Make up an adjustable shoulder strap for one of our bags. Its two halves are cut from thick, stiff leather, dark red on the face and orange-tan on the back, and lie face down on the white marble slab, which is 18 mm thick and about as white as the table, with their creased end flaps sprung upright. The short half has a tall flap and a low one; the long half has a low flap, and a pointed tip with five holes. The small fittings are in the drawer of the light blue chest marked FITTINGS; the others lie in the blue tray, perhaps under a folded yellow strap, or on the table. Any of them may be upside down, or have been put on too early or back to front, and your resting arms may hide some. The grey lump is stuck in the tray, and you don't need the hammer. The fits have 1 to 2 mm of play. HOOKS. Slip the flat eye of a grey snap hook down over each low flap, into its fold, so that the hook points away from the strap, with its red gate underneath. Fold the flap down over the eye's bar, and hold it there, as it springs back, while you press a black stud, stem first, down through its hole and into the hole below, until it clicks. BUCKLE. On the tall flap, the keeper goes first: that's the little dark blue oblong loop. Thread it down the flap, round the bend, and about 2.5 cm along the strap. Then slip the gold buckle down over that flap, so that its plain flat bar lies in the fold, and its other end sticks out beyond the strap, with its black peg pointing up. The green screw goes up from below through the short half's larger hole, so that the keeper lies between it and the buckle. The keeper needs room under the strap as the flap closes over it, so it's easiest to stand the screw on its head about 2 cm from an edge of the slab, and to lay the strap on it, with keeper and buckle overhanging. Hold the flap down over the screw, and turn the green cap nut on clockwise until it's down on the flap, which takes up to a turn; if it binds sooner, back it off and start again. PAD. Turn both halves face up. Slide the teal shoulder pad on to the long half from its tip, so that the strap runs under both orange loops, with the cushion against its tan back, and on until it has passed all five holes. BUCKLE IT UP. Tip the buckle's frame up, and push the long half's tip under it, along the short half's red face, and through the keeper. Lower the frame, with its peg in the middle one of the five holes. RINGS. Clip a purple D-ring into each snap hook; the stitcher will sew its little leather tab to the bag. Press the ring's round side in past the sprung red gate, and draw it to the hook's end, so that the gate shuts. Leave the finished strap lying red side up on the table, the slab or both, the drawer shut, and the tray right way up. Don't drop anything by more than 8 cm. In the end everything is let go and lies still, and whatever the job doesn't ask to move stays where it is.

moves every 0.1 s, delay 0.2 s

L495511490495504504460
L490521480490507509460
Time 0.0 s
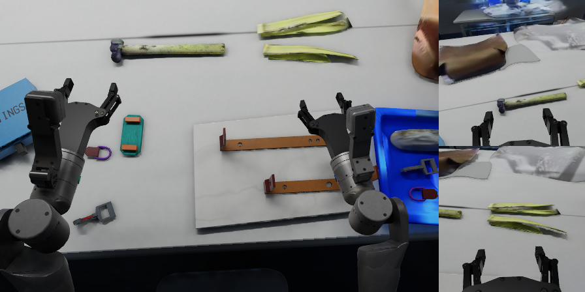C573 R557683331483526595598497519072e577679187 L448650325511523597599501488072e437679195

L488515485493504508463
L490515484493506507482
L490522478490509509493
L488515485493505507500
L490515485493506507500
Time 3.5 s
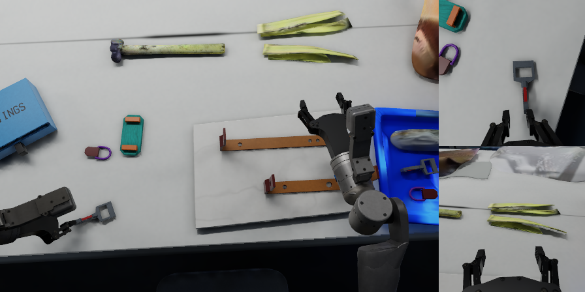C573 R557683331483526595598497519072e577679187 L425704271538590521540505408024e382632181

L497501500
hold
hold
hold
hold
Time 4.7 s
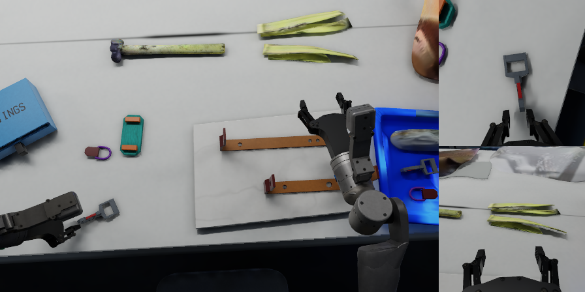C573 R557683331483526595598497519072e577679187 L426709270537591519539503408024e383632181

L505508500
L504507501
L503506501e500500504
L501504501499500499475e500498504
L499503499499500500475
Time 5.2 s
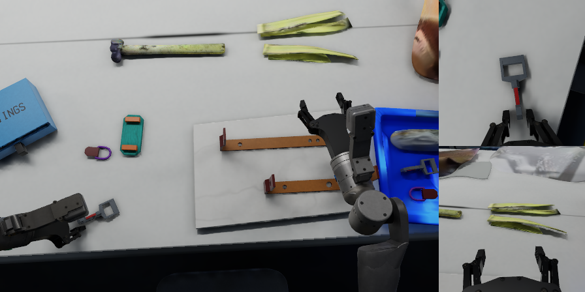C573 R557683331483526595598497519072e577679187 L428712269538591519538503408024e383634182

L499501499499500500486
L501500500500500500494
L501500500500500500494
L500500500500500500494
hold
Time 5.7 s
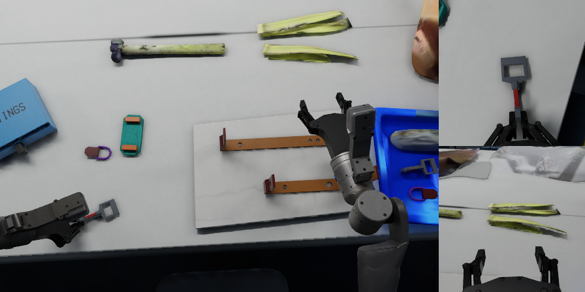C573 R557683331483526595598497519072e577679188 L428712270538591518538502408007e383633183

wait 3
R496488498502494495479 L501486500
R491476497504488489479 L501472500
R491470496505486487487 L509463505499498496494
R490471496505485487500 L518462508497495491494
R491473496506486487500 L527467512495494487494
R491473497507486487500 L532473514494493486494
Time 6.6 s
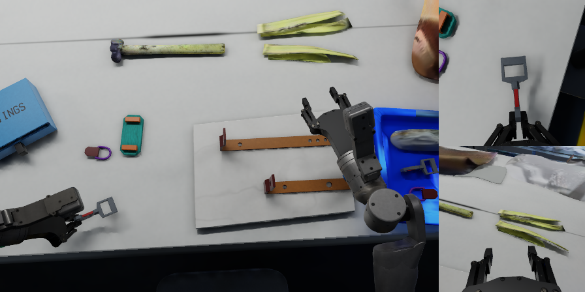C573 R554675329471524592592483534052e586676189 L431702270542589516541498409007e382631184

R489476496507486487500 L534476515493492485494e507511519
R491477497508486487500 L534476514493492485494e507508519
R490479496508486488500 L529478515493493487494
R492482497508488489500 L530479513493494487494
R495489498505492493500 L521485509495496491494
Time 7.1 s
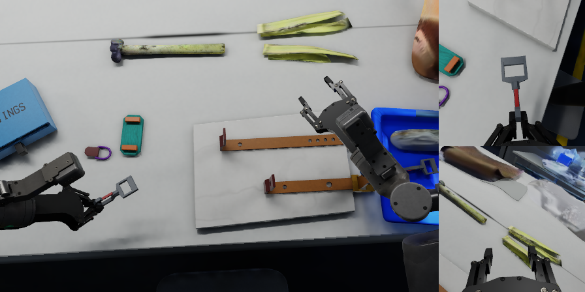C573 R548663326452521585575458552052e600670194 L447689276562578513549475416007e385636191

R495490498506492493500 L520485509494496491494e504499514
R492488497508489491500 L525481511492495488494e505499517
R495490498506492493500 L518487510495497492494
R496491499506492494500 L520486509494497492494
R492490497508490492500 L525482510491496489494
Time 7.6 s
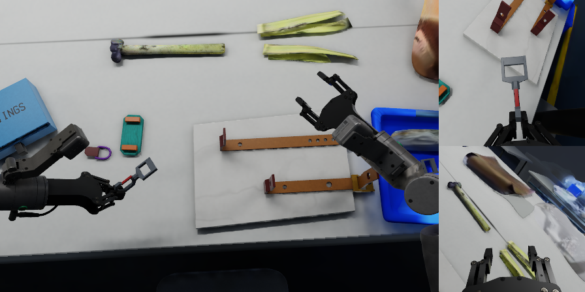C573 R544656324440518578558442557052e606664197 L459680281575565510548456424007e389640199

R495492499506493494500 L521485509494497491494e506499513
R494492498507492494500 L520486510494497491494e505497514
R493492497509489492500 L522484511491497491494
R496493499507492494500 L520487509493498492494
R495493499508493495500 L520485509493498491494
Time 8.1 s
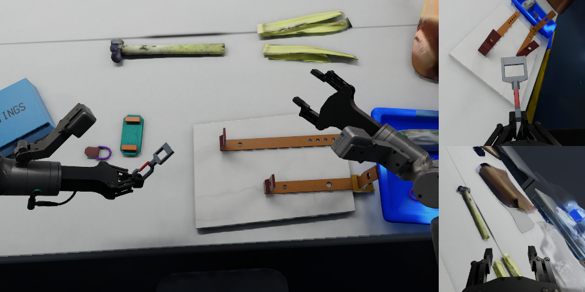C573 R540652323430515570541429557052e609661201 L470672285585552507543439434007e393642206

R492493497510490493500 L524482510491497489494e511503516
R495495498507493495500 L521485509493498492494e507498513
R496495499508493495500 L519488509492499494494
R492495497511490494500 L525483510490499490494
R495496499508493496500 L521486508493499491494
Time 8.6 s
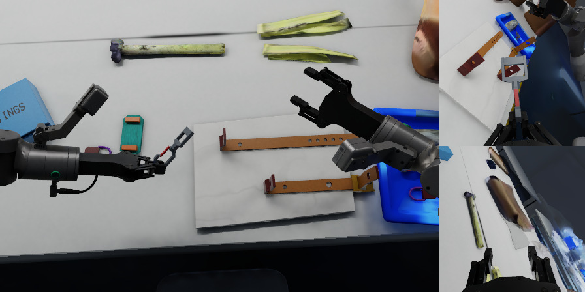C573 R537648321422512561526417550052e610658205 L481665290592538503533424444007e398644213

R495496499508493496500 L519488509492499493494
R492495497511491495500 L524484510490499491494e509490518
R494496498509493496500 L520488508493500493494
R494496498509493497500 L519489509492501493494
R492496497512491496500 L525483510489501491494
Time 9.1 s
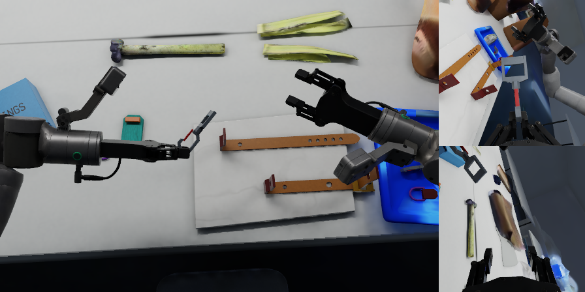C573 R534646319414509550512408537052e609657210 L493656294598521500519412458007e404644221

R493497499509493497500 L521488508492500493494
R494497499508494498500 L517491507493501495494
R494498498509493498500 L517489508492501493494e511492514
R495498499508494498500 L518488507493501494494
R496498500506496499500 L513493506495500496494
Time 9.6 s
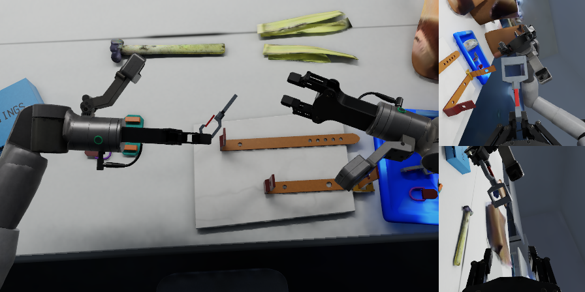C573 R531645317408505540504402521052e607656215 L503649298600506496505404471007e410642228

R493498498510493499500 L507497503
R491498496514490498500 L501500502e496487504
R491496498514491498500e487498517 Le493483505
R493495499513492499500e508481514 L498502501
R494497498510493500500
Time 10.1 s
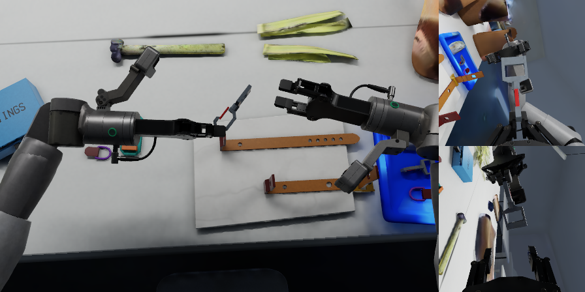C573 R527645315404502527499400503052e603655221 L508646300600499495498403477007e412639231

R496503497510493498500
R494503497511493497500 Le496486504
R494501497510493498500 Le495483505
R496499499506496499500 L499501500
hold
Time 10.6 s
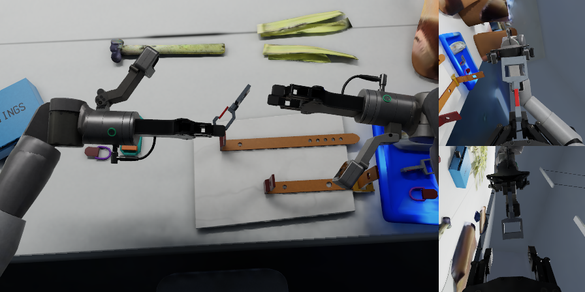C573 R524644313401498515499402482052e606646227 L507647300600500496499403477007e411636232

hold
hold
hold
hold
hold
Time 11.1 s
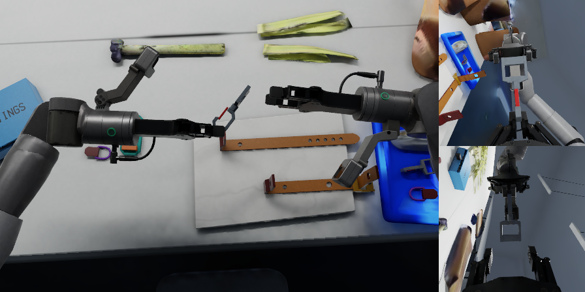C573 R523644313401498512499402478052e606644229 L507647300600501495500403477007e410634233

hold
hold
R492499500
R485499500499500501500
R483498498
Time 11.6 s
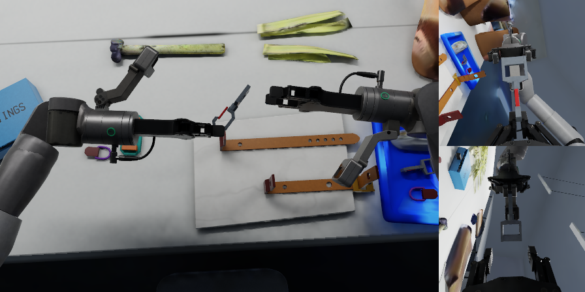C573 R523644314401498513499402478052e606644229 L507647300600501496500403477007e410633233

R486500499e505490504
R489500500e507486504
R492501499
R494499499
R494499500
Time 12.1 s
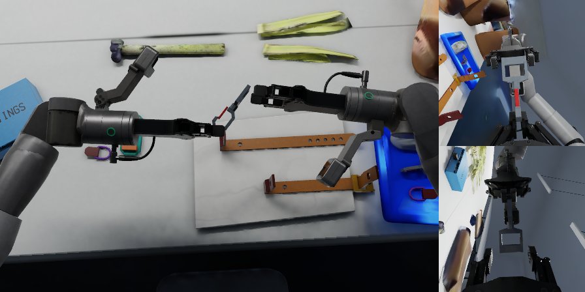C573 R516643314401497513500402479052e606641231 L507647300600501496499403477007e410633233

R492499501e502491504
R491499500e503489505
R495501500
R497499500500499500472
R499499500500500500472
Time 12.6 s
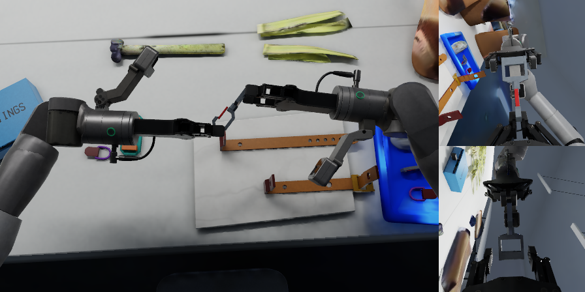C573 R513643314401498513500402479052e607639232 L507647300600501496499403477007e410633233

R499500499500500500482
R499500499500500500489
R500500499500500500489
R500500499500500500489
hold
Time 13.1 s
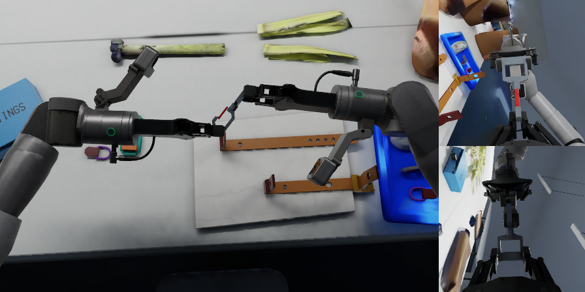C573 R513643314401497513500402479035e607639232 L507647300600500496499403477007e410633233

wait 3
L500501501500500500514
L500501501500500500514
L500500500500500500512
hold
hold
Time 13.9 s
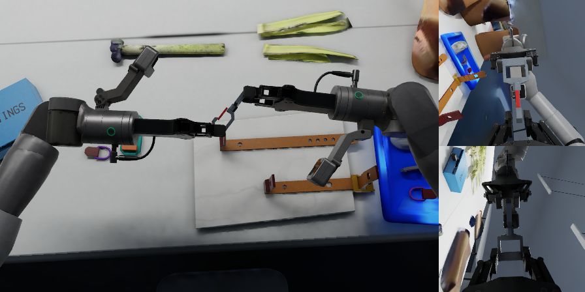C573 R513643314401497513500402479035e607639232 L507647300600500496499403477018e410633233

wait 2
R499506500492501496490 L484500502
R498512500485501493490 L470500503
R498513499484501492490 L463507506500495506520
R498513499484502491490 L466514505500491512520
R499508500491501494490e506484503 L478511501500494509513e478482488
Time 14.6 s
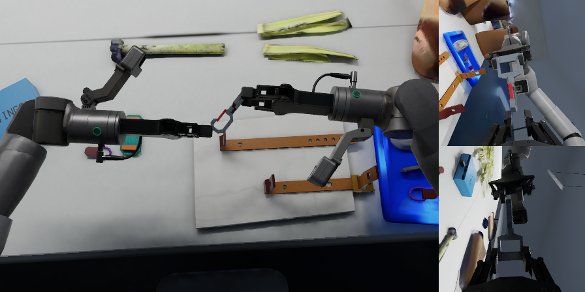C573 R512646314401506514493400493035e608637232 L500647301600502496501403477023e407632231

R499508500491502494490 L479510500501494509500e480480488
R499512501486504493490 L473516501501492513500
R499508499491502495490 L477511501500493510500
R499508499491502495490 L479510500500494509500
R499511500486504493490 L473515501501492512500
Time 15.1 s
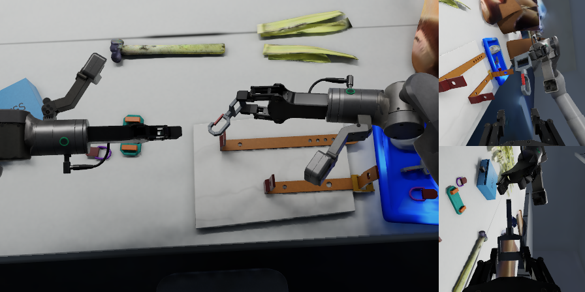C573 R511652313403521515482403516035e610630234 L486654302597521511523405479038e396625223

R499507500490503494490 L477511502501493509500
R498506500491503494490 L479510501500494509500
R499510501487505493490 L474514501500492512500e487486484
R499507500491504495490 L478510501500493509500
R498507500491504495490 L478511500500494509500
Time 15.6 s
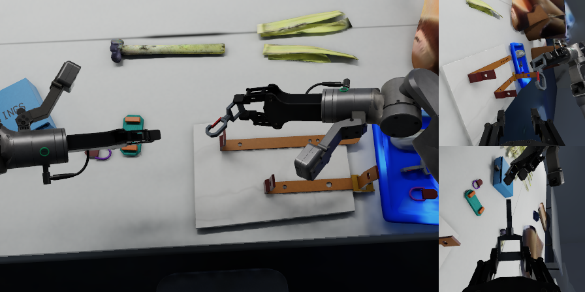C573 R511657313407535515473411537035e611626235 L474660303589539523543411483038e390620215

R498511499487506494490 L473515502501492512500
R497507500491504495490 L478510502501493509500
R497507499491505495490 L479510500500493509500
R497510500488507494490 L473515501500491512500
R497507499491505495490 L479510501500494509500
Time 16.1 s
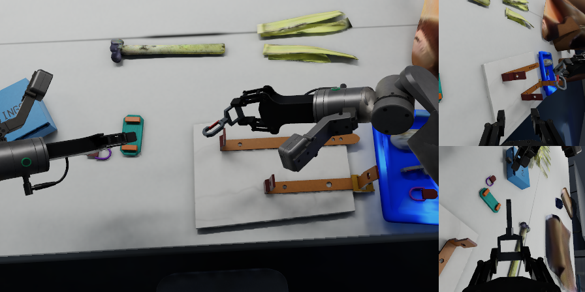C573 R510662313413547516469423556035e610624236 L462666304577554534560420490038e386616208

R497506499492505495490 L480509500501494509500
R498509500489508493490 L473514502501491512500
R497507499491505495490 L479511500500493508500
R496506499492506496490 L480510500500494508500
R498511501489509494490 L472515502501491512500
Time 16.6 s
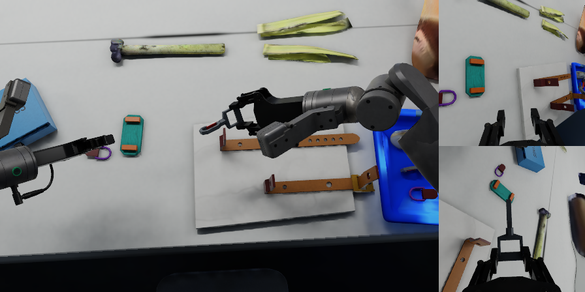C573 R510667313421559516469439572035e609622238 L449673305560567544575434499038e383614202

R497507498492506495490 L479511501501493509500
R497507499492506495490 L481511500500494509500e498505494
R498510500489509493490 L473514502500492512500e498506494
R497507500493507495490 L480512500500494508500
R497506500493507495490 L480512500500493508500
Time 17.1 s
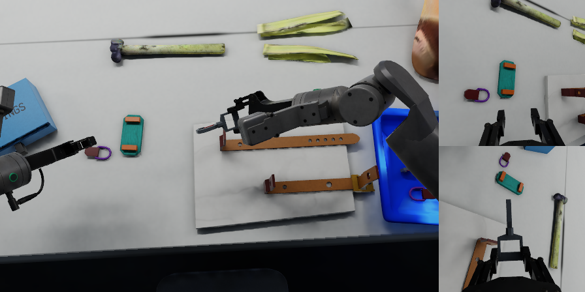C573 R509672313430569515474455585035e606621240 L436679306540576552585448510038e382614198

R499510500490511493490 L472515501501491512500
R497507500493507495490e492503505 L480513499500494509500
R497507499494507495490e492503505 L480513499500493508500
R498511500491512494490 L472516501501491512500
R497508499494508495490 L481514499500494509500
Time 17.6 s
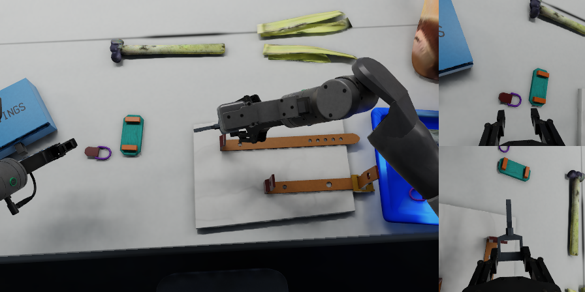C573 R509677313440578514483470594035e602620243 L424684306519580556590463522038e382615197

R497510500495507495490 L482514499500494508500
R499515501493510494490 L474516501500491512500
R498512499495507496490 L481514499499493509500
R498504500 L484513500500494507500e502509503
L477513501501493509500e502510503
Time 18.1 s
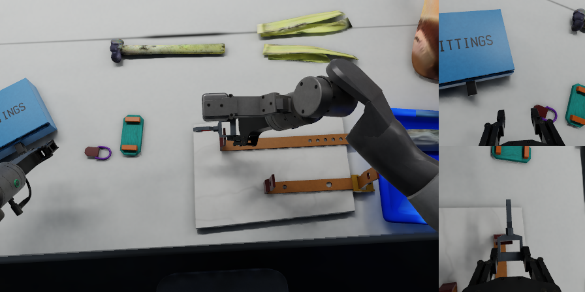C573 R508683313450586514497483598035e597621246 L411690307495581558592481535038e382616198

L479515499500493508500
L490509499500497505500
L491507500500497504500
L489508500500496505500
L490509500499497504500
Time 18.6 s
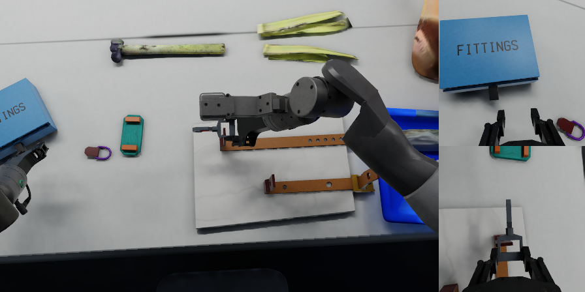C573 R508684313451586514498483599035e597621246 L402695307479579558589491544038e383619199

L493508499499498503500
L492505500500497503500
L493506499500498503500
L494506499500498503500
L494506499500498503500
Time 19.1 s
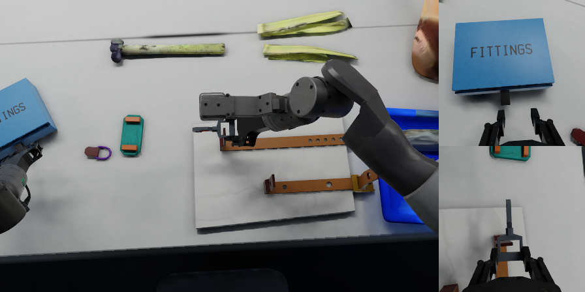C573 R508684313451586514498483599035e597621246 L397697307470577557587498549038e384620201

L496505500
L497504499
L499503499
L500502499
L500502499
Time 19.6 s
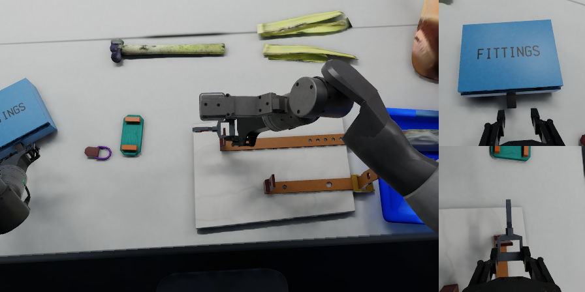C573 R508684313451586514498483599035e597621246 L395698307467576556586500550038e384621202

L500502499
hold
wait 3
R500502496500498500490 L495510501
R499504492500497500490 L490518503
R500503493 L492515501
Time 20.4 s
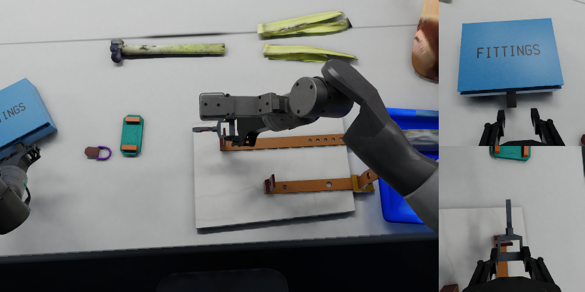C573 R508684312451586514498483599035e597621246 L395699307468576556587500550038e384621202

R501504497 L496510503
R501506500 L497510507
R501505500 L498508505
R501502501 L497507504
L498507506
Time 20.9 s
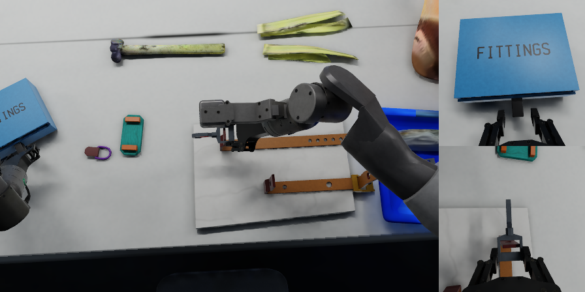C573 R508686310451586512496483599035e597622246 L391705309467576556586500550038e385623204

L498507505
R500500502 L500503503500500501468
R500501502 L500501501500500501468
R500502501 L501500500500500500479
R501504500499499499490 L500500500500500500492
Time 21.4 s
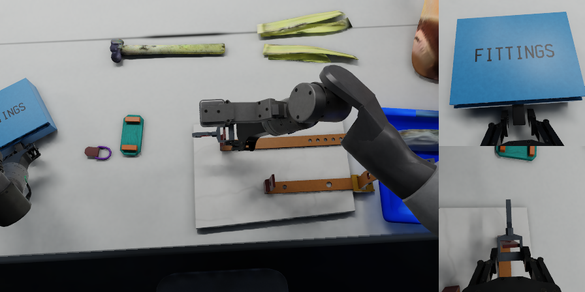C573 R508686311451586513496483599035e597622246 L390708311467576556587500550022e386624205

R501506499494499499490 L500500500500500500492
R501508499491500499490 L500500500500500500492
R502510499489500499490
R502513497487500499490
R504513497491500498490
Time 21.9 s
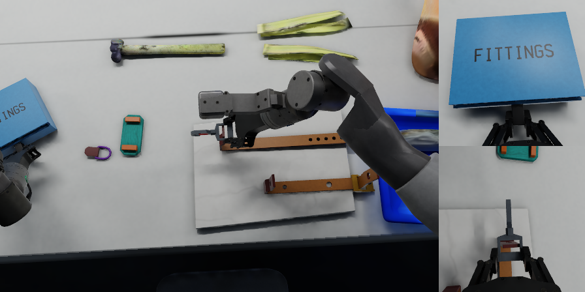C573 R507686312450586506495491599035e593621248 L390708311467576556587501550016e386624206

R505513496496500497490
R506513495498500497490
R505513494498500497490
R505513494498500497490
R505513494498500497490
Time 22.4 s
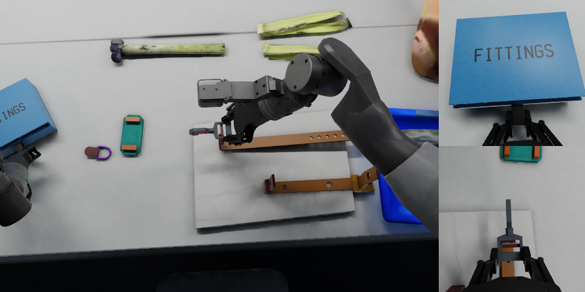C573 R506686312449586499495499600035e588621250 L390708311467576556587501550016e386624206

R505513494498500497490
R505513494498500497490
R505513494498500497490
R506513494498500497490
R506513494498499497490
R506513494498500497490
R505513494
R505513494
R506513495
R506513495
R506513495
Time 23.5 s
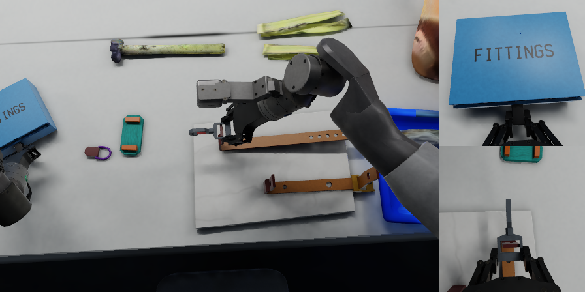C573 R506686312450586499496499600035e588620250 L390708311467576556587501550016e386624206

R506513494
R506513494
R506513495
R506513495
R505512495
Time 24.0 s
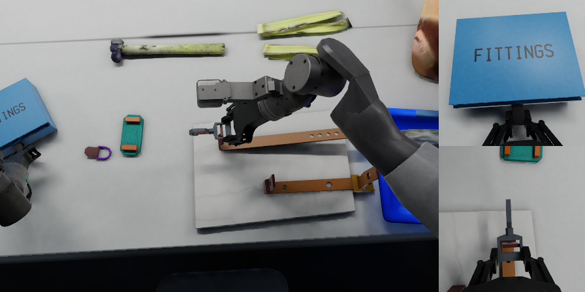C573 R506686312450587499496499600035e588620250 L390708311467576556587501550016e386624206

R505512494
R504511495
R504510496
R504508496
R503506497
